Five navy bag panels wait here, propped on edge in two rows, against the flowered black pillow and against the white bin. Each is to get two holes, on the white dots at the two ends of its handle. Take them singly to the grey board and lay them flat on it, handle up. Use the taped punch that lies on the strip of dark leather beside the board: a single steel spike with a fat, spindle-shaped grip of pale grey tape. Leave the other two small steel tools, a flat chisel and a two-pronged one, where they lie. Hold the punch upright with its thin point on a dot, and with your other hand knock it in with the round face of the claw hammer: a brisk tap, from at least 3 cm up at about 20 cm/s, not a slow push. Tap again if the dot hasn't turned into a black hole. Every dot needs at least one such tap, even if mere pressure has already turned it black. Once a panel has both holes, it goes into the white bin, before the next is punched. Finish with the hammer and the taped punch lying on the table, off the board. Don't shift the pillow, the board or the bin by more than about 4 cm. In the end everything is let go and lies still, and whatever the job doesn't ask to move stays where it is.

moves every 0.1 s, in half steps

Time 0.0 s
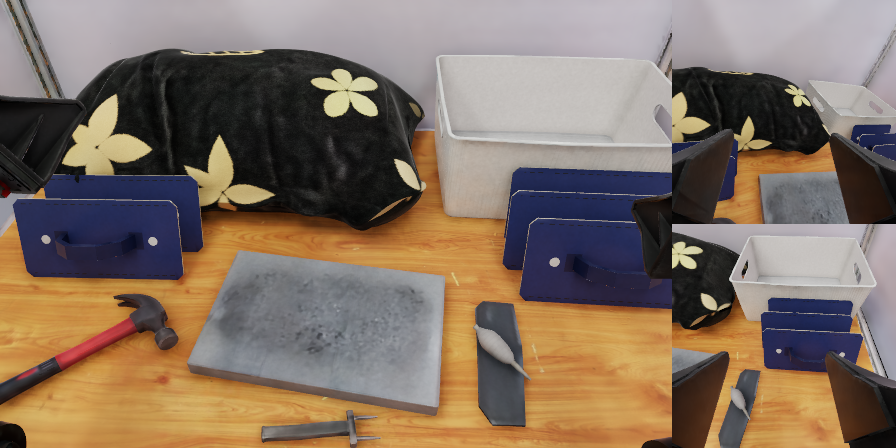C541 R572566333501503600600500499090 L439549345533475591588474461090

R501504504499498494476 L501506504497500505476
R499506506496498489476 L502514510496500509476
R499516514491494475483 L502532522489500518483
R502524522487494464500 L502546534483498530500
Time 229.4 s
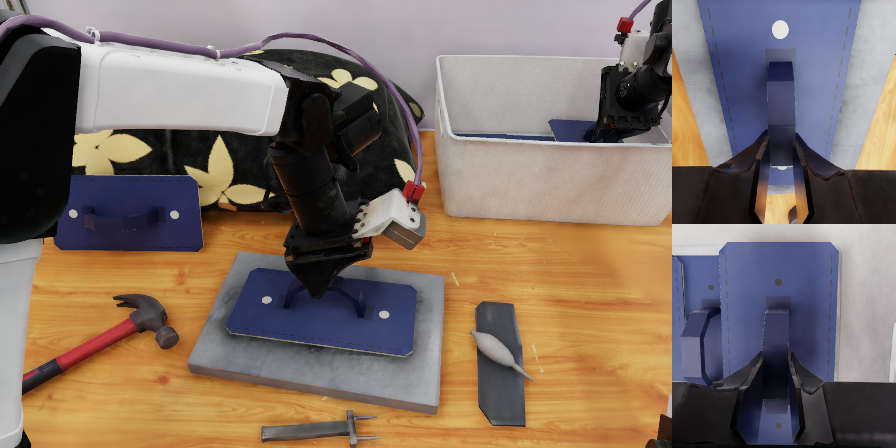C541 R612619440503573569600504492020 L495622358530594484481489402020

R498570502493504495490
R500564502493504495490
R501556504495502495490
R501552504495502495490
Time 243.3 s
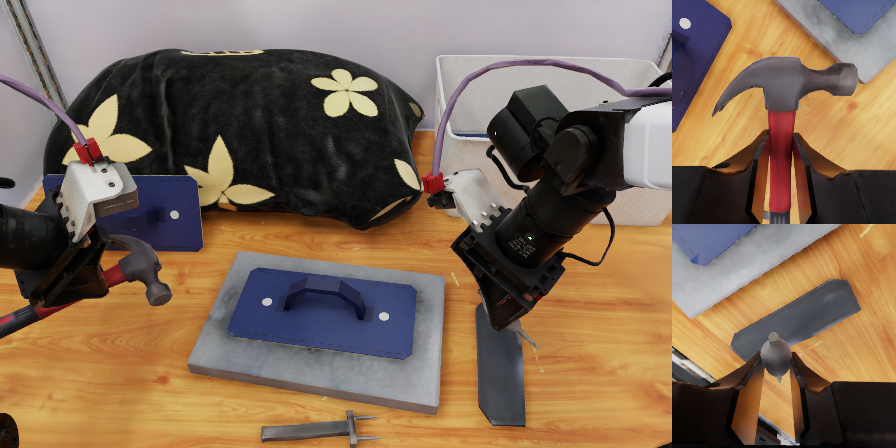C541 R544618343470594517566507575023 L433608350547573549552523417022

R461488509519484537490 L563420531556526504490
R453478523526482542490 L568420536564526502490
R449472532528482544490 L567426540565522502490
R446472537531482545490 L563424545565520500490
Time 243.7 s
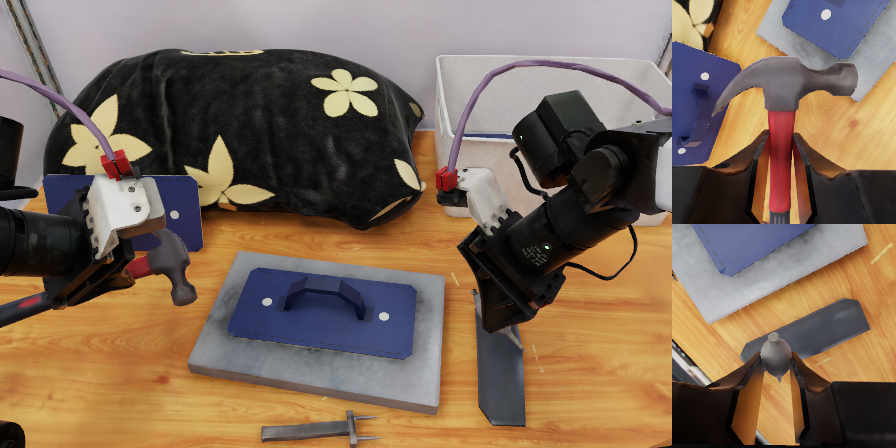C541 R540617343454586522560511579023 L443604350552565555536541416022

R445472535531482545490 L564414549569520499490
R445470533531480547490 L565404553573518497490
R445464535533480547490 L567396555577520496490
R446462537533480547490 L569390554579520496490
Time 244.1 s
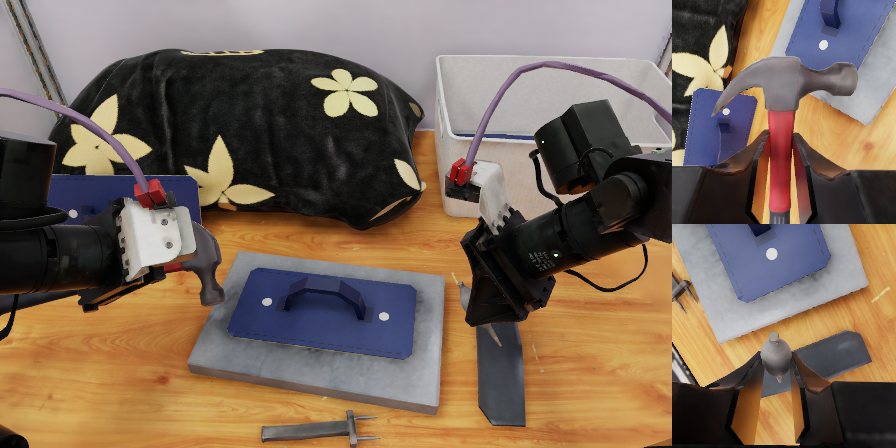C541 R535615344438573527553514584023 L452602351557557559522558422022

R445460535535480548490 L569384554580520493490
R445456535535480548490 L571378554582520491490
R445454533535480548490 L573374552584522491490
R445450535537480548490 L572370550583522489490
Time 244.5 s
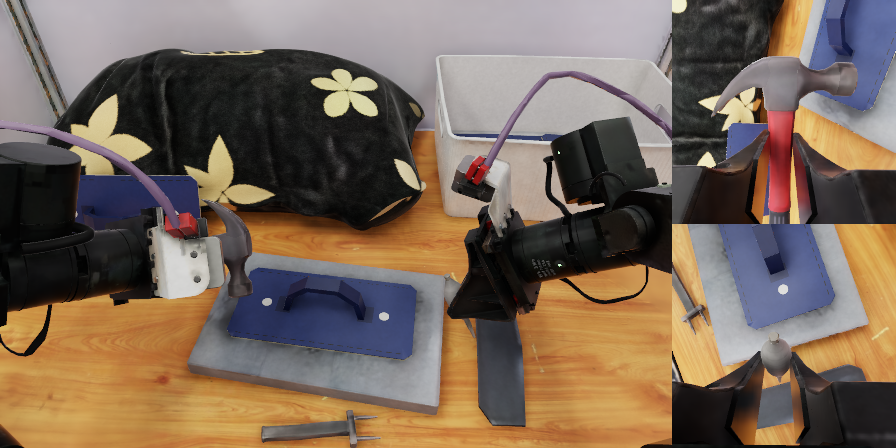C541 R530613346424557530545513588023 L460599354564546562509575435022

R447448532537480548490 L574366547583522489490
R458452528530484539490 L556372540570516485490
R458450528530484539490 L558368536572516483490
R458450528530484539490 L561364533574518482490
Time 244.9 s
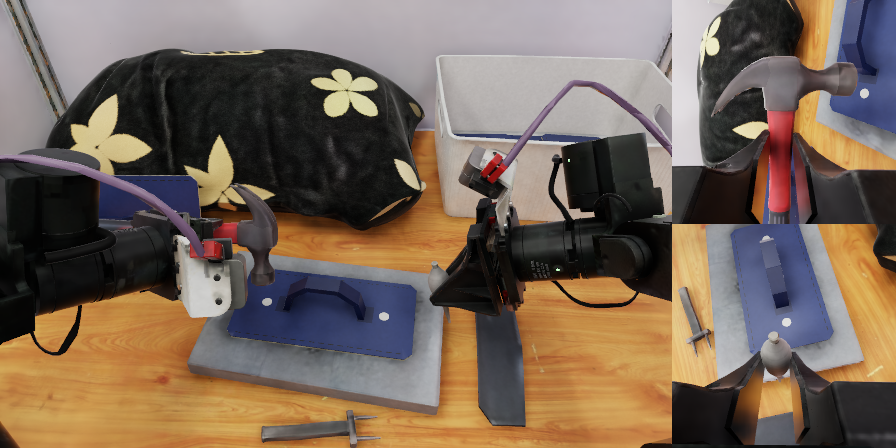C541 R525610348414539531538509592023 L468596357569537562499587450022

R456456525528482544490 L573362531578524483490
R467464520523486534490 L560370525566518482490
R466464523522488532490 L559362524569520479490
R464464523526488530490 L564356519573524476490
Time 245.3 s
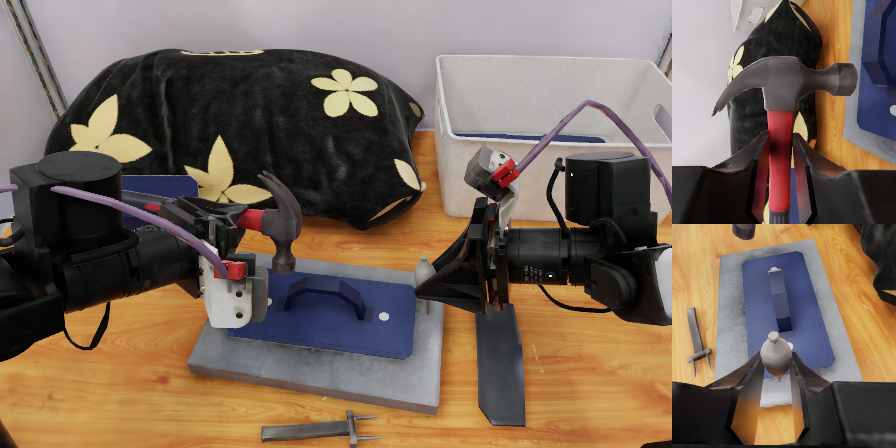C541 R521609350408524530533508594023 L474593359574529561491594466022

R469472520521490525490 L557364514565520476490
R464488517518492519490 L564376506561520476490
R460492516517492515490 L567380500556518475490
R464494513514492512490 L559382501552516474490
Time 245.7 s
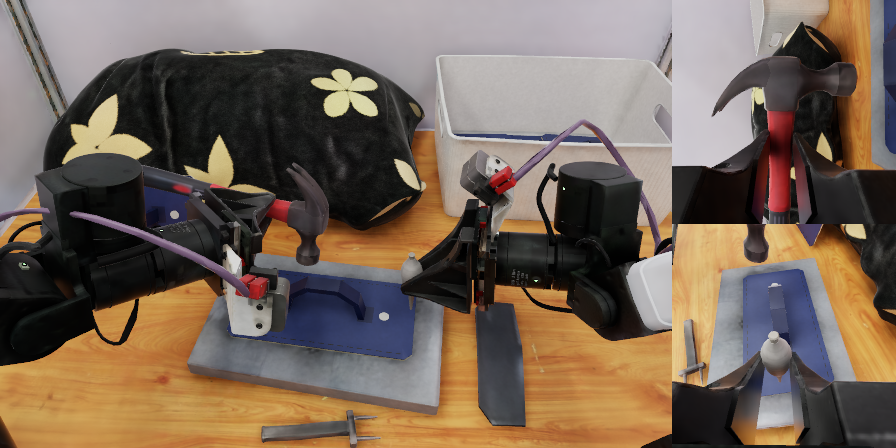C541 R517610352405517528529506595023 L482591360579523557487597479022

R470500514512496508490 L551392501544510474490
R479496516512500508490 L541390503539504470490
R479498516511500506490 L541390503537502469490
R482504513507502505490 L537396503535500469490
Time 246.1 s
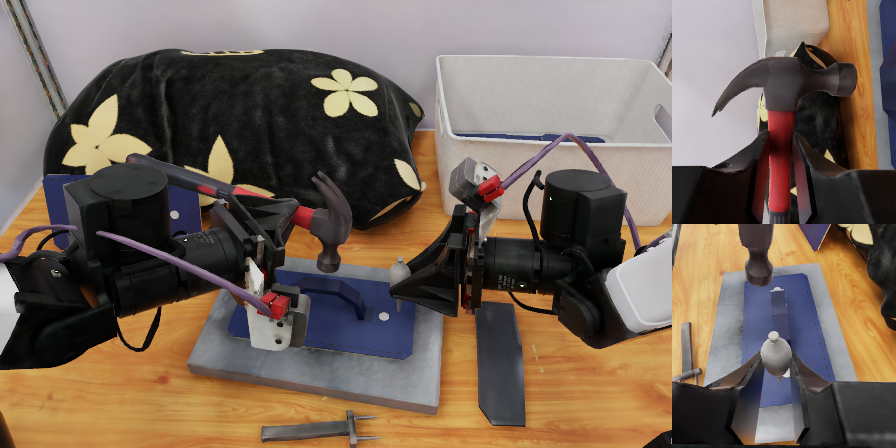C541 R514611352405514526527505596023 L488592359581522554485598484022

R485502515507502503490 L530396509533498469490
R486500513507502503490 L523392512533496467490
R486500513505502503490 L522392510531498468490
R486502513505502503490 L524392508531498468490
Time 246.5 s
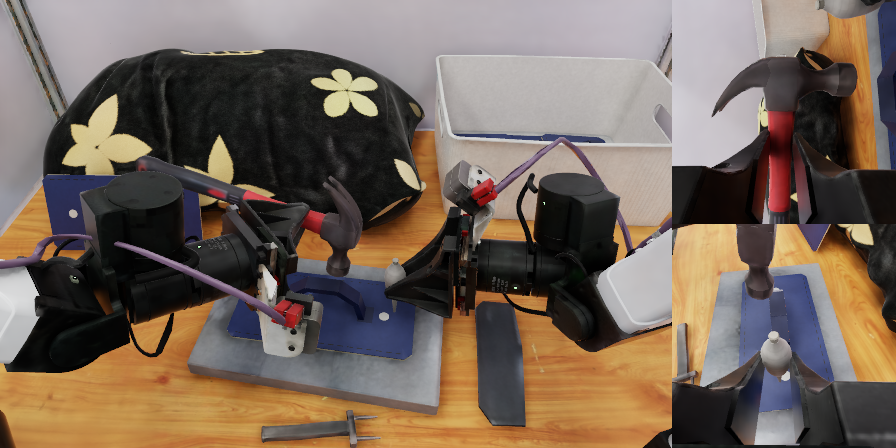C541 R513612353405514527528504596023 L490593358582521554484598485022

R486504511 L526394507529498468490
R488502510 L524394508529498468490
R490498510505500503490 L518390511529498468490
R492496510505500503490 L514386512528498466490
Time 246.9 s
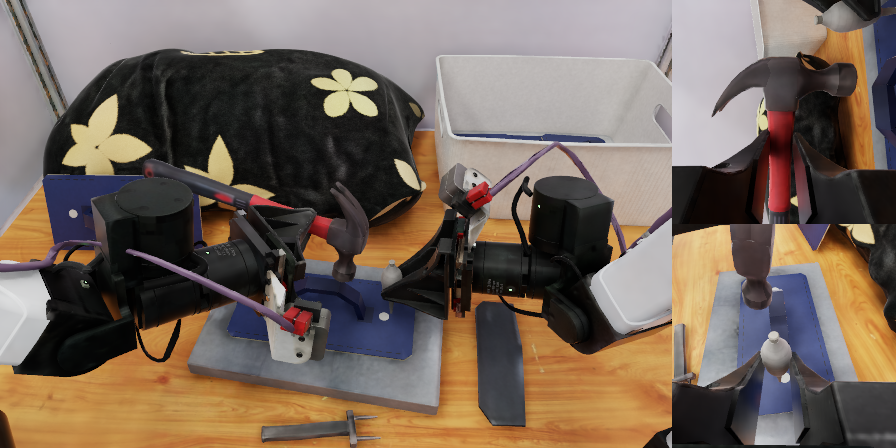C541 R512613353405514527528504596023 L492594358582521554484598486022

R494496509 L512384512528498466490
R494496509 L512386512528498466490
R493494507 L512388512527498469490
R493494507 L512390510527498469490
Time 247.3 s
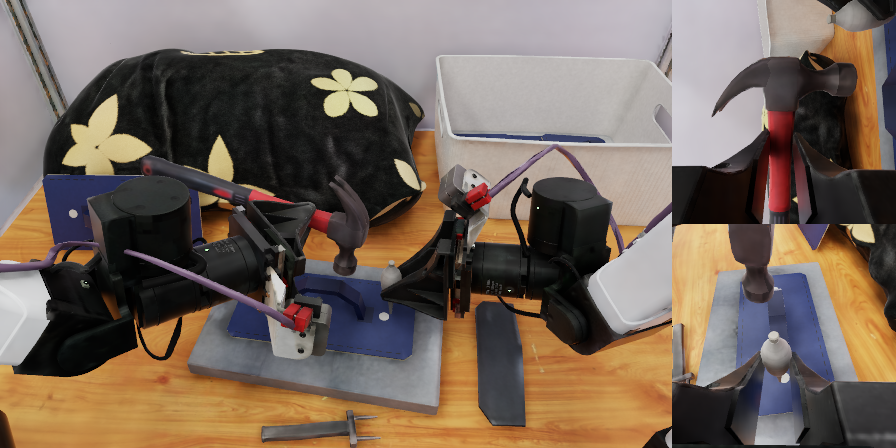C541 R512614353405514527528504596023 L492592358582518555486598488022

R493492507 L512398508523500471490
R495492507 L511408506522500474490
R497494507 L507426505516500479490
R499494506 L502448502513500483490
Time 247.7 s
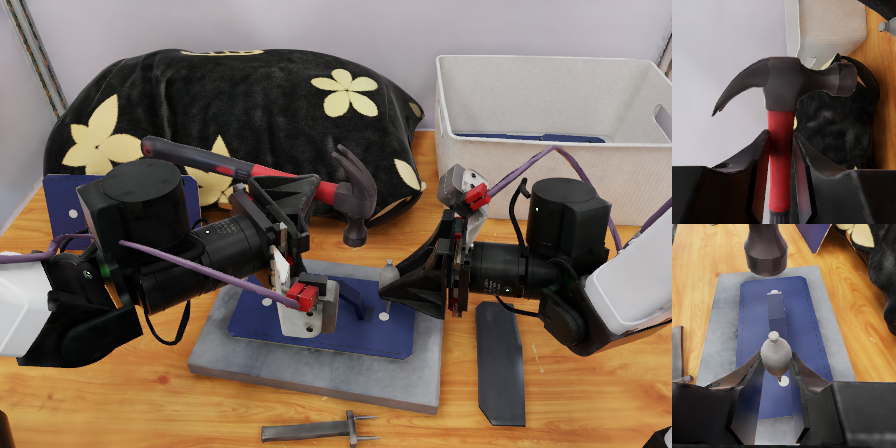C541 R512613354405512527528503596023 L494583359583507556494600495022

R499494504 L498470500508500488490
R499496504 L498484498505500493490
R499496504 L498494498
L498504498
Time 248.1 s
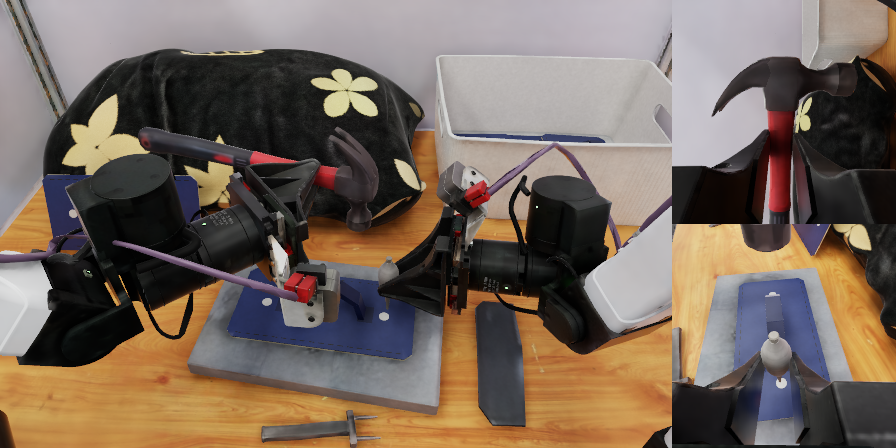C541 R511613354405512527528503596023 L494579360583501556499600499022

L498508498
L498510498
L498510498
L498510498
L498512498
L498512498
L498512498
L498512498
L498512498
L498514500
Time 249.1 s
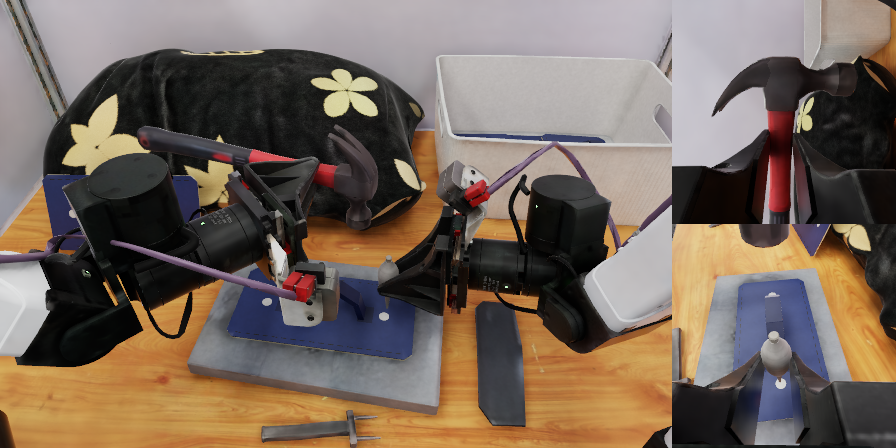C541 R511613354405512527528503596023 L494579359583501556500600500022

L500512500
L500510500
L500508500
L500508500
R500502500500504500490 L506508499
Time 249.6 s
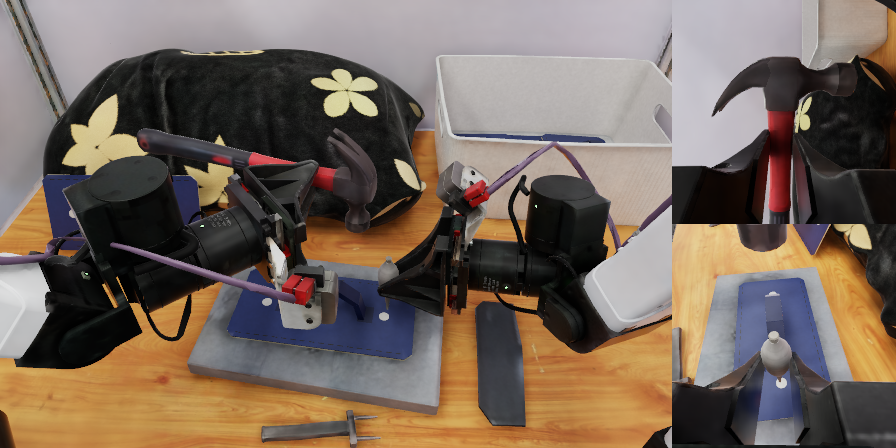C541 R511613354405512527528503596023 L494579359583501556499600499022

R500506500500508500490 L510506500
R500514502498514502490 L524508498
R500520502496518503490 L532508498
R502522500496518503490 L535508500
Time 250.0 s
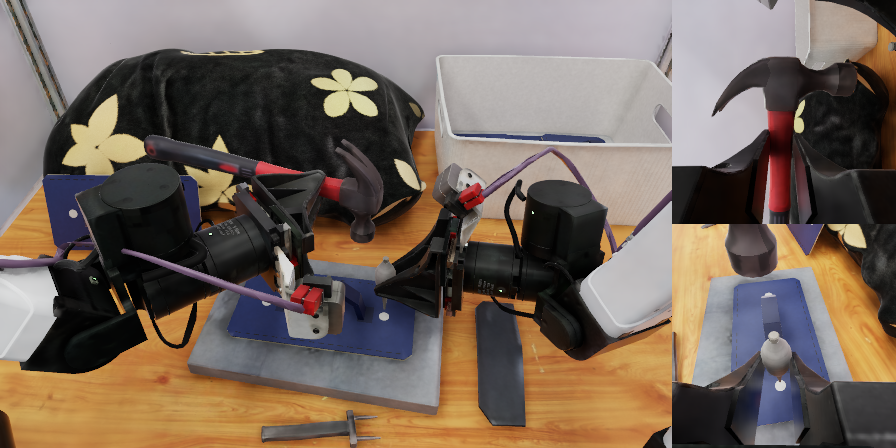C541 R510614355406513532532504595023 L496583358583505555496600497022

R504522499496514501490 L531494504
R506514501500510502490 L528474509505498493490
R506514501500508502490 L528464511506496491490
R506518497498506502490 L532458510508498488490
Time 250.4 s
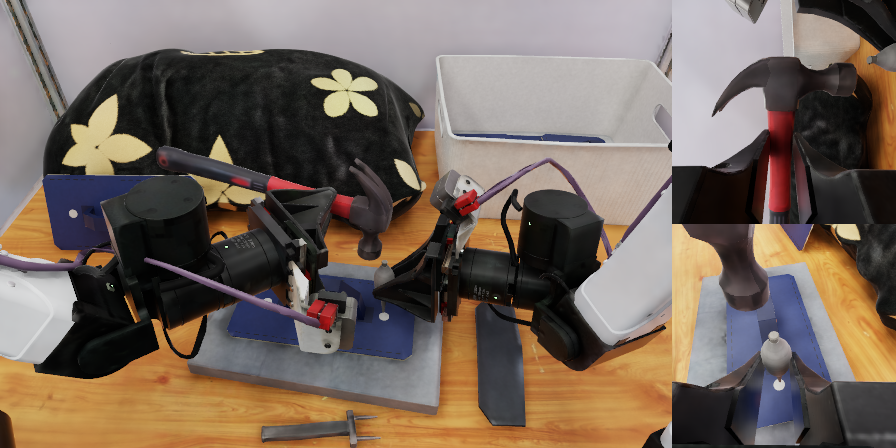C541 R510616356407513536536504593023 L499587357583509555492600495022

R505516495 L530456509508498488490
R505514493 L528458509508498488490
R505512493 L526460509508498488490
R504512491 L524458510508498488490
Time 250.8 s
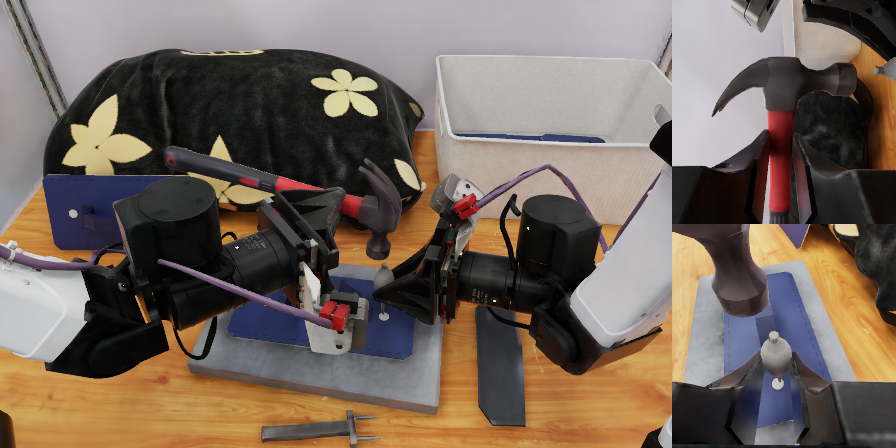C541 R510617356408512536537504593023 L501587357583509555493600495022

R504510491 L522458510506498489490
R504508491 L518458509506498489490
R504508491 L516458511506498489490
R504510491 L516462509506500489490
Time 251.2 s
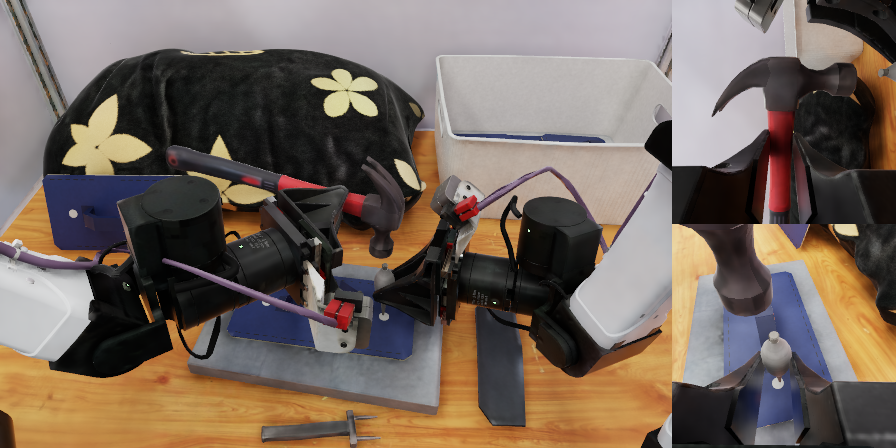C541 R511617356408512537537504593023 L502586357583508556493600496022

R505508493 L516462509506500489490
R503506495 L514464508506500489490
R503508495 L509474504504500491490
R502508498 L502486502
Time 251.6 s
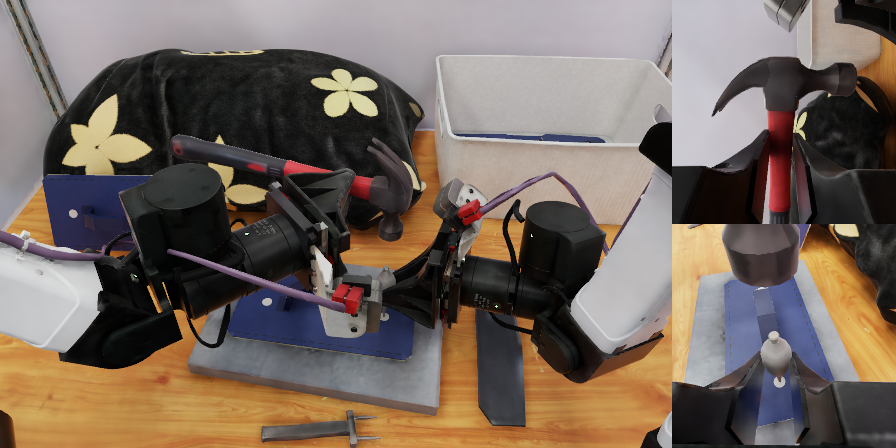C541 R511617355408511537538504593023 L503581358583502556498600499022

R502508498
R502506498 L500506500
R502506498 L500506500
R502506498 L500506500
R502506498 L500506498
R502506498 L500504498
R502506498 L500504498
R502506498 L500504500
R502506498 L500504500
R502506498 L500504500
R502506498 L500504500
R500506498 L500504500
R500506498 L500504500
R500506498 L500504500
R502506498 L500504500
R502506498 L500504500
R502506498 L500526498
R502506498 L499546496
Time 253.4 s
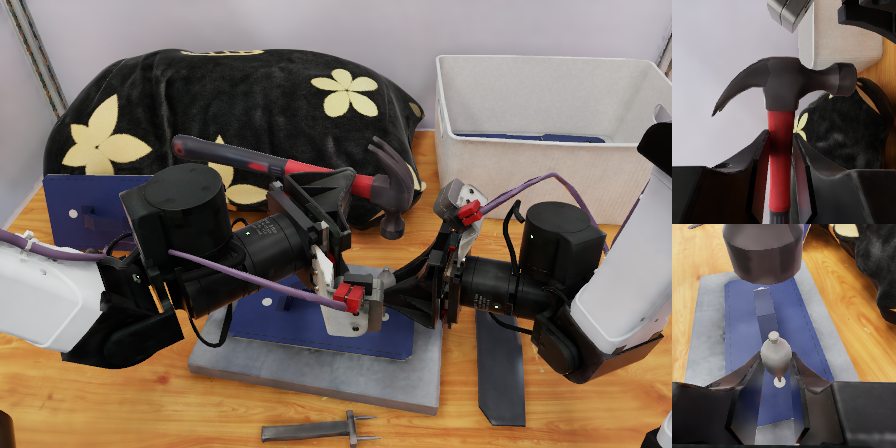C541 R511617355408511537538504593023 L504581358583502556498600499022

R500506498 L497574494
R500504498 L493592493
R500504498 L488596492
L487526494503500495490
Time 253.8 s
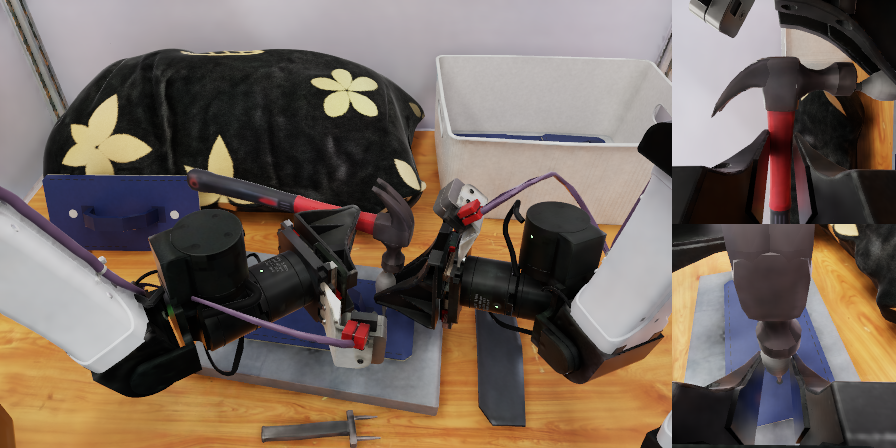C541 R511618355408511537538504592023 L505595359583503556497600498022

L486474492
L484456491
L486454490
R500484500 L491432494
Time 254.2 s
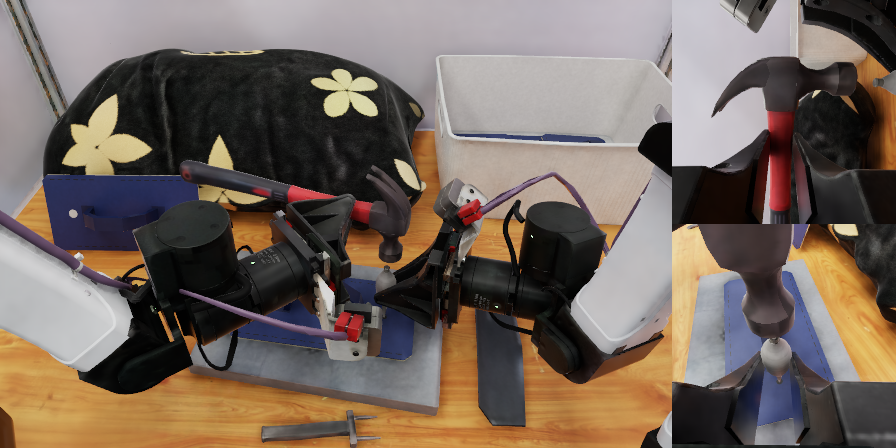C541 R511617355408511537538504592023 L503589358583502556499600499022

R500464500 L497420496
R500466500 L498436498
R498470502 L498452498
R496470511513500504490 L498488498
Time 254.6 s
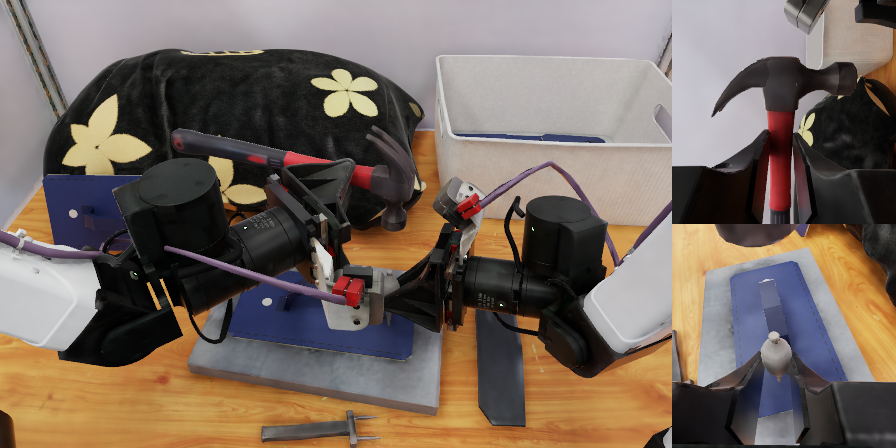C541 R512618353408517536538510592023 L504578358583500556501600500022

R493468516515500505490 L498514498498500509490
R495468515515500505490 L498510498497500507490
R495468515515500505490
R495468515515500505490 L498496498
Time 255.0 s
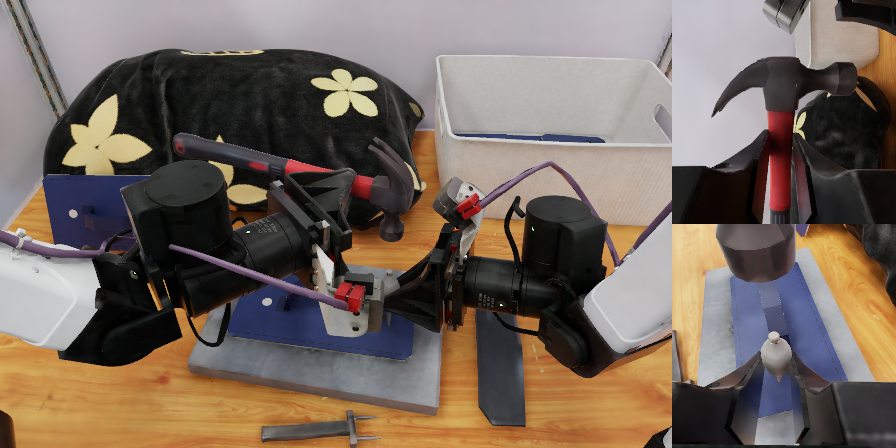C541 R512618353408517536538510592023 L504582358583505556496600497022

R495468515515500505490 L498490498
R495468515515500505490 L498486498
R495470515515500503490 L498486498
R494472513515500503490 L498486498
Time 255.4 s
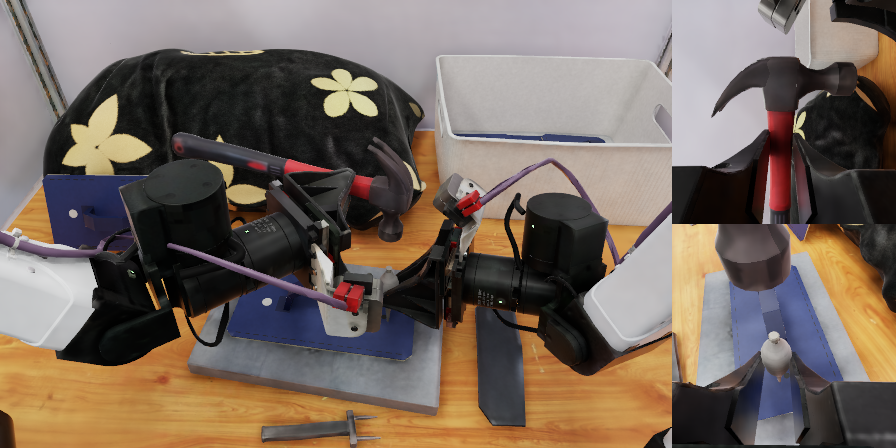C541 R512617353408516537538509592023 L503581358583505556496600497022

R496478509511500504490 L500492500
R497488505509500502490 L500494500
R498494502
hold
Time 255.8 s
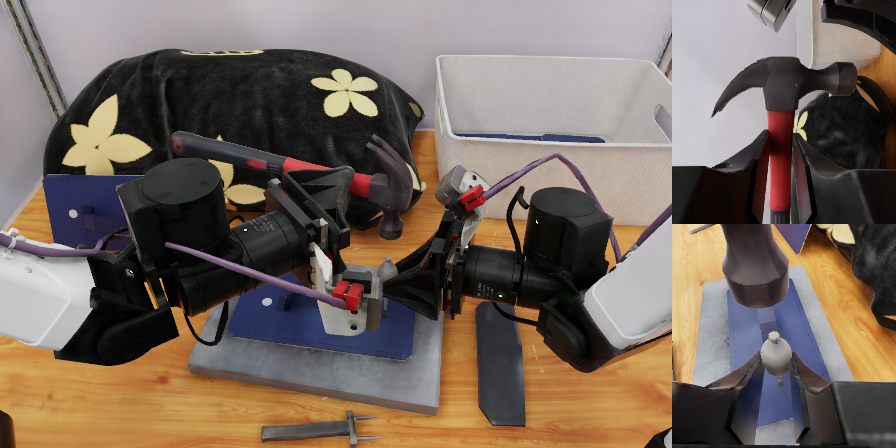C541 R511613355408512538538504592023 L503581358583504556497600498022

R500504498
R500506498
R500506498
R500508498
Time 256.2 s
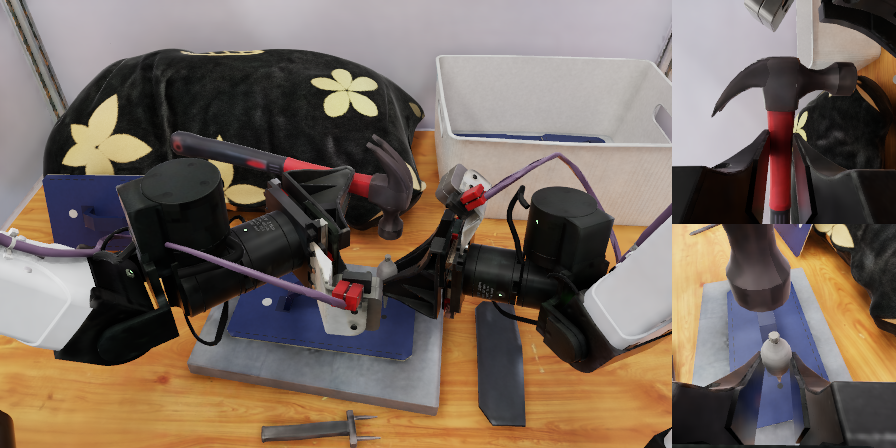C541 R511613355408511538538504592023 L503581358583504556497600498022

R500508498
R502508498
R502508498
R502506498
R502506498
R502504500
R502504498
R497500493498506498490 L496498501
